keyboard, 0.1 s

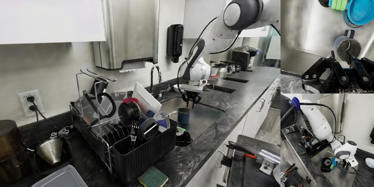R 352 459 946, -1 100 0, -85 -1 53, 35. Camera 462, -1 35 94, 100 2 0

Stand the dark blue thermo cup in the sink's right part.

-
